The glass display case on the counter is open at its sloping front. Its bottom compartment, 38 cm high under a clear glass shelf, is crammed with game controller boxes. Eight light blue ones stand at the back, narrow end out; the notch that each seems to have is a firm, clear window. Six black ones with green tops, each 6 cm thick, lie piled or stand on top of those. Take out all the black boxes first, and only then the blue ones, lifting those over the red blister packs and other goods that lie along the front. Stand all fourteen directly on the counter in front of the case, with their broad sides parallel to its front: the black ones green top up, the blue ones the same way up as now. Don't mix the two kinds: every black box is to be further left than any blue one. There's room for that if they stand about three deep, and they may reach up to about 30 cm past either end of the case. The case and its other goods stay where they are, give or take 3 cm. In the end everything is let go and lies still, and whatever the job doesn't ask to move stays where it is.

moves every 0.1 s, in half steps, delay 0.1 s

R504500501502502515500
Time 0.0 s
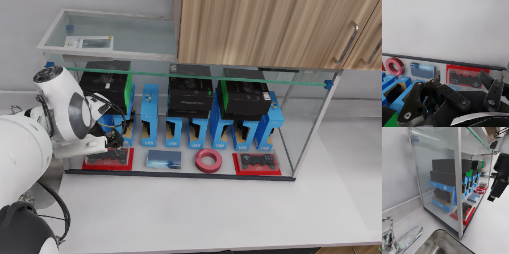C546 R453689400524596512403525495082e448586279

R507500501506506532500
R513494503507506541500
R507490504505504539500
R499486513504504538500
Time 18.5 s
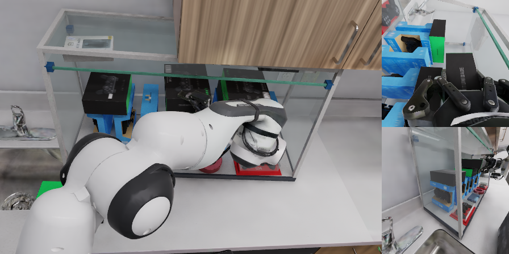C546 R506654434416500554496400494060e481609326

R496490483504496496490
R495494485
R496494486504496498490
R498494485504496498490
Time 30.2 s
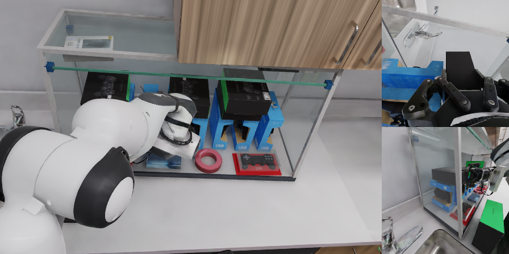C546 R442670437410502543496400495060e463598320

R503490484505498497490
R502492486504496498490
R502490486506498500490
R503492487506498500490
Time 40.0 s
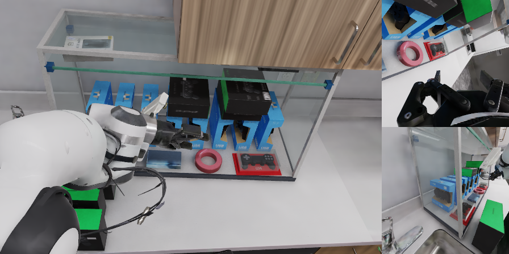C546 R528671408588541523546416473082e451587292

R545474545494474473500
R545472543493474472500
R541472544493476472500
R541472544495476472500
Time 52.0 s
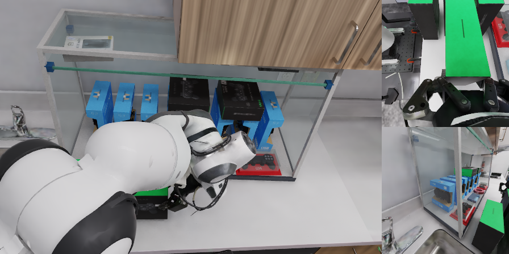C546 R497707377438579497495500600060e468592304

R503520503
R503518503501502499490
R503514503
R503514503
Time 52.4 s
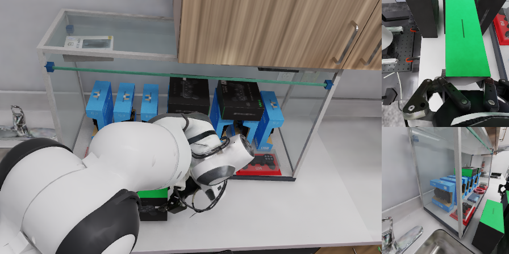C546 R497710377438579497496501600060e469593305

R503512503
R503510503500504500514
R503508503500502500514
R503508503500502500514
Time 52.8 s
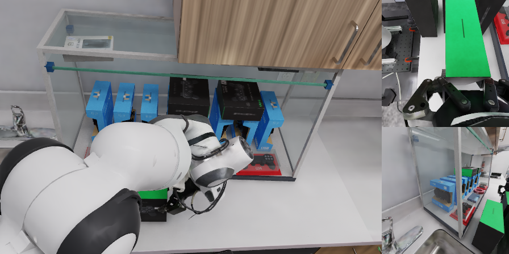C546 R497712377438579497496500600063e469593305

R506504502500502500508
R506504502
R506504502
R504504501
R504502501
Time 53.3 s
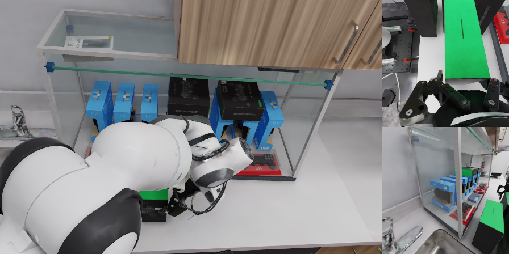C546 R497712377438578498497500600074e470593306

hold
hold
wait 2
R516480500
R533460499
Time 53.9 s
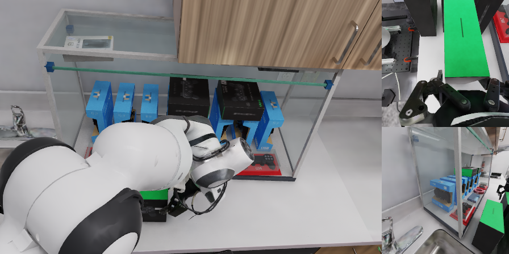C546 R498712378438579498497500600074e470593306

R551450497499504501500
R555456495498508506500
R554464500495516512500
R554464508493522517500
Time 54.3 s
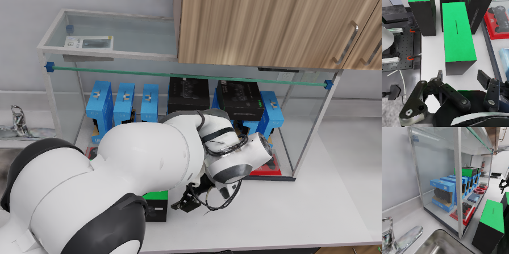C546 R508703377436577501503501600074e472594305

R548464515491526519508
R541466520490528520508
R530470524490528520506
R527472524491528522500
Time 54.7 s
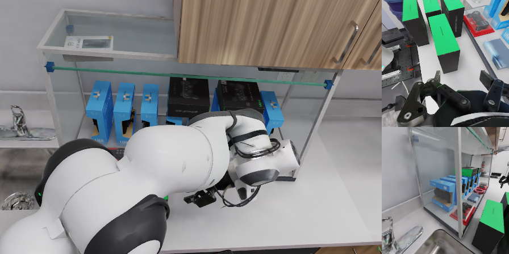C546 R517696381427568510522510597082e480598309

R526476525491528522500
R524478527491528522500
R523478528491528522500
R522478530490528523500
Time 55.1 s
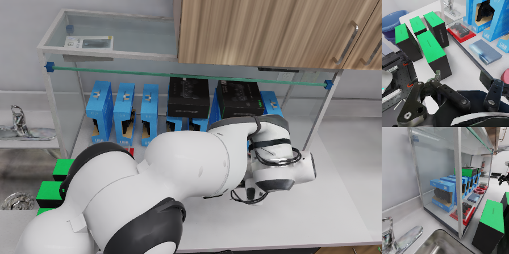C546 R523692386421557523540521589082e486603312

R522478530490528523500
R522480530490528523500
R520480531490528523500
R520480531490526523500
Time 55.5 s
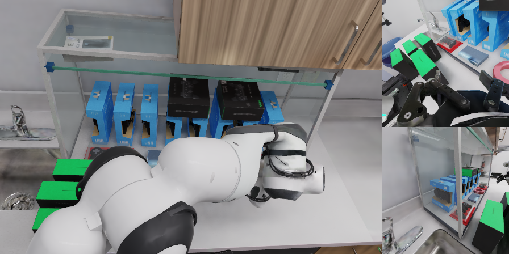C546 R527688393419545536554535577082e491606313

R522482533492526525500
R523484534492526525500
R523484534492526525500
R524482537492526525500
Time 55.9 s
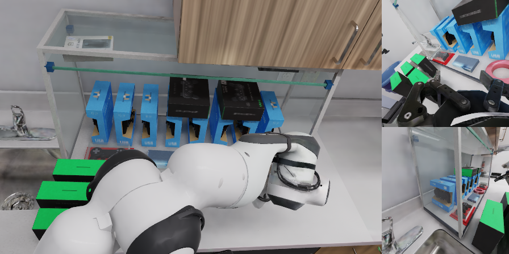C546 R532685400420534550560551562082e494609313

R525484538490526526500
R526486537490526526500
R526486537492526525500
R525484538492526525500
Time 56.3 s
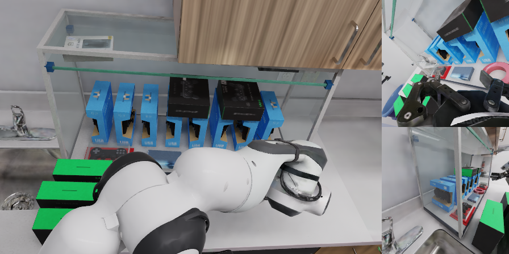C546 R538682407426523563559566546082e496610314

R524484540490524526500
R527486539492524527500
R529488539492524527500
R529488539492524527500
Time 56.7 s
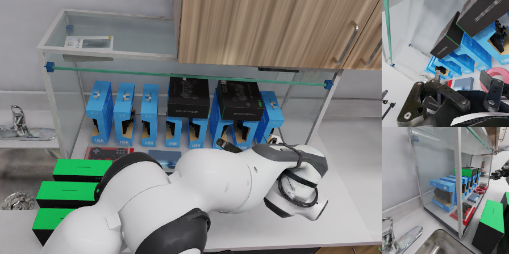C546 R544679415435514575552580530082e496611314

R531486541492524527500
R530486542492524527500
R531488541492524527500
R530488542492524527500
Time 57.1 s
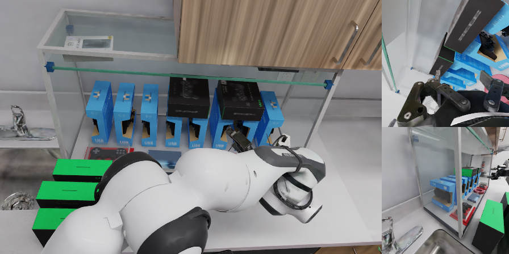C546 R551676424447507585538591516082e496612315

R531488543493524529500
R531488543495524527500
R529490539494522524500
R525492532494518522500
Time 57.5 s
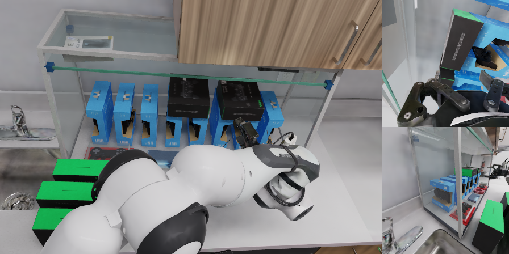C546 R558674432462502592520598506082e495612316

R519492524495514517500
R509494514498506509500
R508494512499506507500
R509494514499506510500
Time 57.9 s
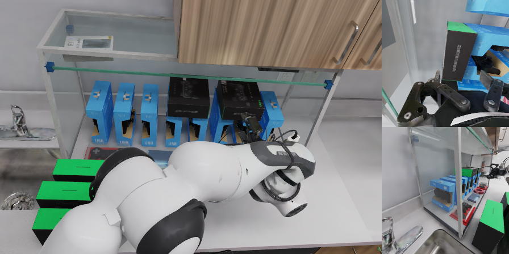C546 R562673437470501595510599502082e494612317

R511496515499508510500
R508496512499506507500
R508496512499506507500
R508496512498506509500
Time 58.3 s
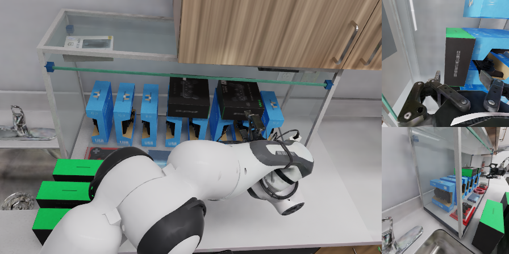C546 R564673439475500597504600501082e494612318

R508498512498506506500
R503498508
R500498503
hold
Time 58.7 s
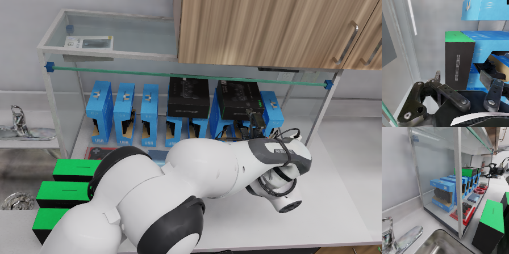C546 R565672441478500597500600500082e494612319

hold
R493498523
R489498543
R485500559
R489502555
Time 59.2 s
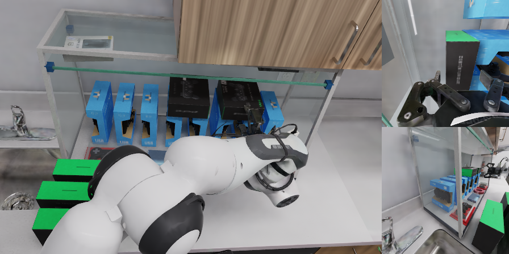C546 R563672446477500597500600500082e494613320

R494500543
R495500536
R497500521500500500460
R499500510500500500460
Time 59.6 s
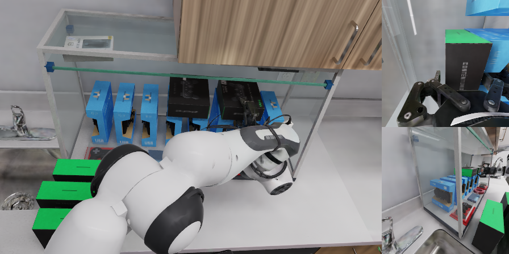C546 R561672455478500597500600500081e494616324

R501500501500500500460
R499498501500500500460
R498484487498500496460
R494468473498498493460
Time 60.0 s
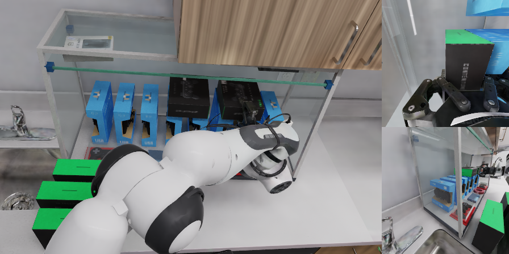C546 R562672455478500597501600500060e493616324

R493450457496498489460
R491448450496498486490
R491454447495498485490
R491456447496496486490
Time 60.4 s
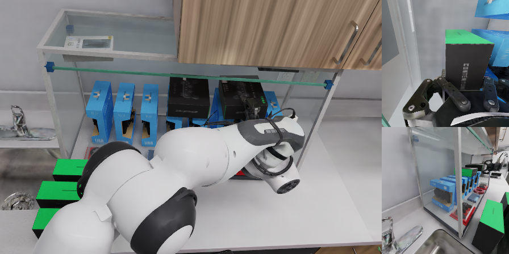C546 R561663447477505597509600497060e490609319

R494474468497498492490
R496492489
R496506504
hold
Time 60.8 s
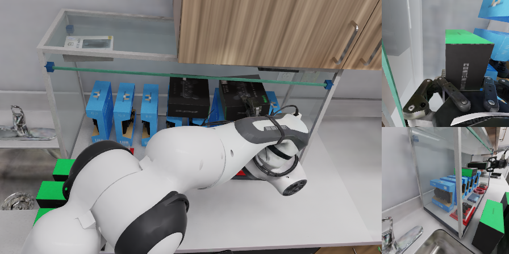C546 R560659442477508597514599495060e487604315

R500492500
R500494500
hold
hold
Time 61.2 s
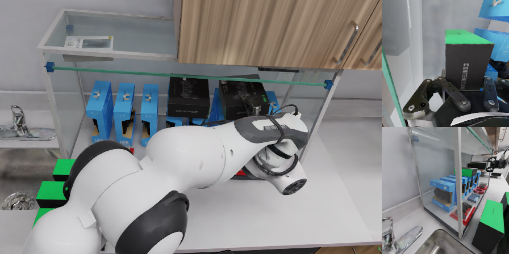C546 R560659442477508597514599495060e486604314

hold
R498484475500498494490
R497468452499498486490
R493462432496496480490
R490470435495496482490
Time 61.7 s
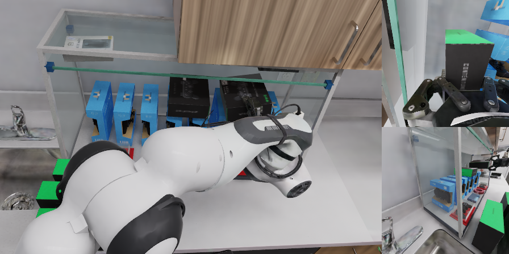C546 R560654436476510597521598495060e484601311

R489484440495496482490
R493486435497496482490
R489486431497494482490
R487490433497492482490
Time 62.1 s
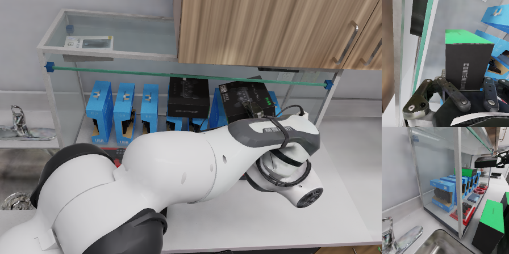C546 R559650422476516596535594493060e478595303

R483496434499490480490
R480500435500490482490
R476502433502488480490
R472504435502486480490
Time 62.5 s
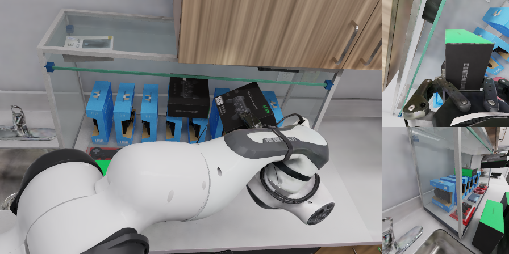C546 R556649409472520594548588496060e474592297

R466504438503484481490
R466506438505482483490
R465508440507480483490
R464508441509478481490
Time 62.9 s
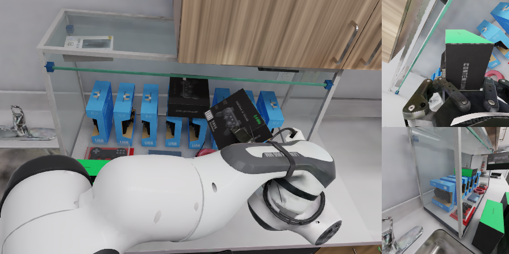C546 R549650396464521591560580506060e471590292

R460510443510476482490
R457508443512474484490
R460510443512472484490
R461514444512472484490
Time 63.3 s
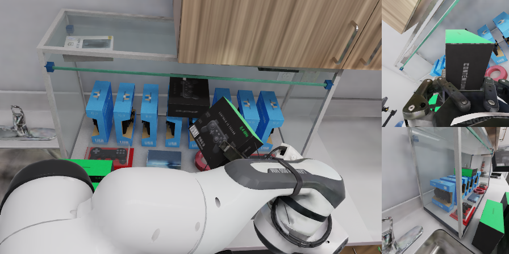C546 R540651384451519585567570523060e471590289

R460518449513470485490
R460518449515468486490
R460520449515468486490
R461520450515468486490
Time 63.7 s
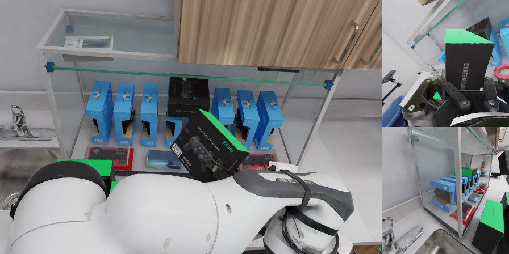C546 R531654374435517574567559545060e474591290

R459522453515466489490
R460526454514466491490
R463532457515466492490
R463532457516466490490
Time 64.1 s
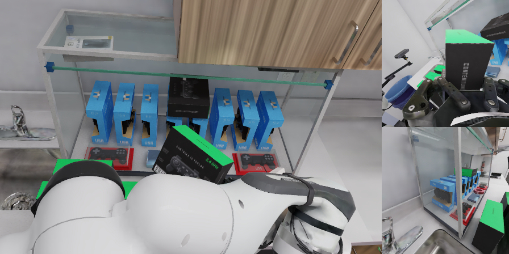C546 R523659364420515559558547567060e479593293

R464534460515466492490
R464536460514466493490
R464542463514466493490
R465546467515464495490
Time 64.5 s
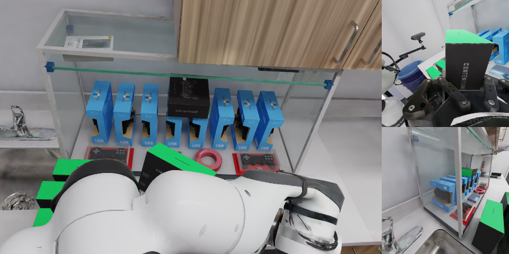C546 R514666356409514539542535584060e484596297

R467552474515466495490
R469556478515468495490
R474560485515472495490
R474562490514474496490
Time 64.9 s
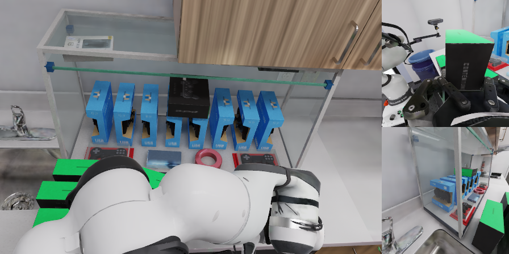C546 R507677351403514519522522595060e489600302

R479564497514478496490
R479566497514482496490
R483562501514486496490
R480564504513486498490
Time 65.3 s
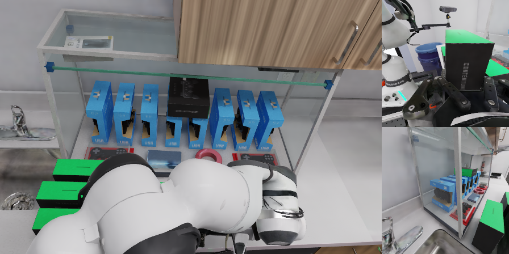C546 R502691351401516507508511599060e492604307

R482566511511486496490
R485562514510488495490
R495536509505492497490
R498526506
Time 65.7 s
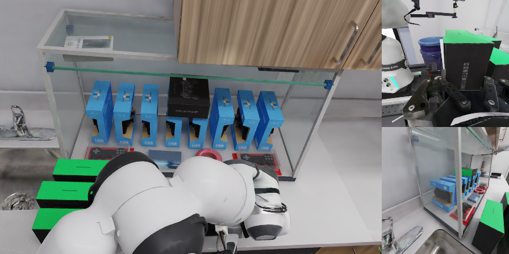C546 R499703354402518500500503600060e495609312

R498530506503496500490
R495538509504494498490
R495528506
R499516501
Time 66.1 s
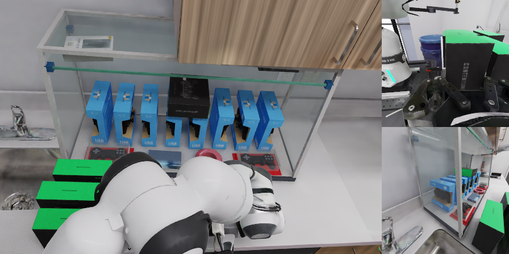C546 R498710356402519498498500600060e497612315

R503514497
R500518497
R500518497
R501514499
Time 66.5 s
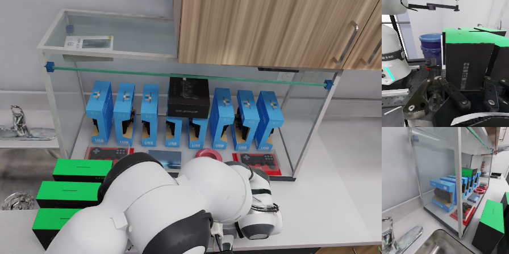C546 R498713356402519498498500600060e498613316

R501514499
R501512499
R500508500500498500514
R501504499500498500514
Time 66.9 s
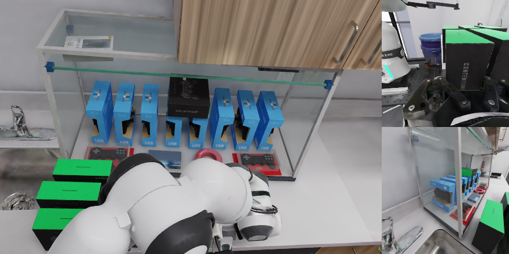C546 R498715356402519498498500600060e498615317

R501504499500500500514
R500504497500500500508
R500504497
R500504497
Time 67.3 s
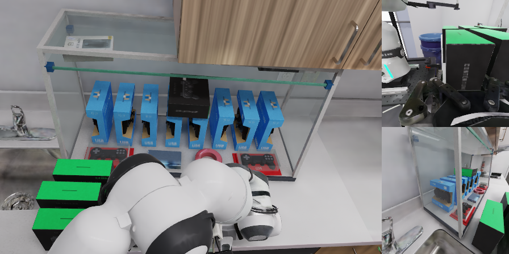C546 R498715356402519498498500600074e499615317

hold
hold
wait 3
R526494501
R554488502499498499500
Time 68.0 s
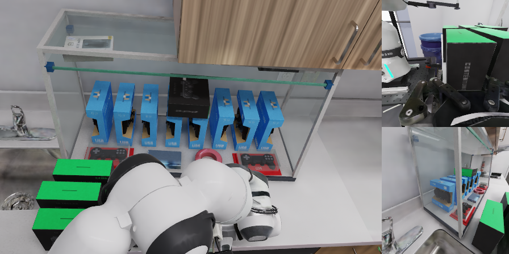C546 R498716356402519497497500600074e499615317

R571482504498492490500
R568480507499486483500
R555482514498480475500
R549488517497476473500
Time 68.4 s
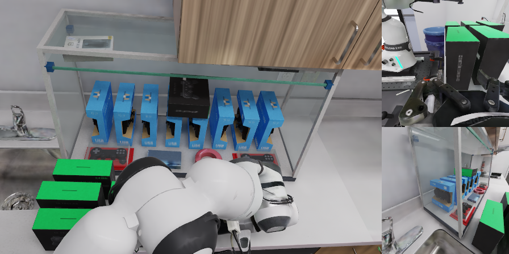C546 R511713357405529491490501600074e501618318

R538496515498474472508
R529500515498474472508
R521502516498476472506
R517502517498476472500
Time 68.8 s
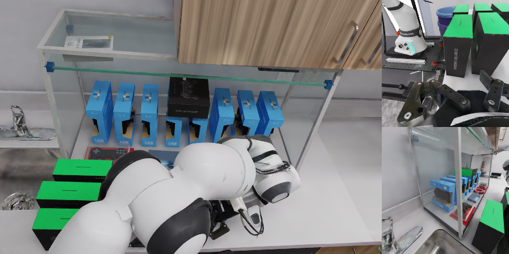C546 R519712360416547473473506596082e497616321

R513504519500474473500
R510504519500472473500
R507504519498474472500
R505504518498474472500
